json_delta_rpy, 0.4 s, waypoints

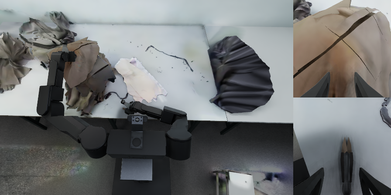R 361 116 36, 21 49 -84, 92 -39 0, 54. L 613 492 388, 74 -3 -68, -4 -100 0, 37. Camera -175 -47 1194, 50 1 -87, 2 -100 0

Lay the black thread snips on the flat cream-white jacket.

{"right": {"position": {"x": 8.2, "y": 7.8, "z": -15.4}, "rotation": {"roll": -0.3, "pitch": 0.1, "yaw": -0.3}}, "left": {"position": {"x": -28.4, "y": 0.3, "z": 43.7}, "rotation": {"roll": -0.5, "pitch": -5.2, "yaw": 0.0}, "grip": 0.40}}
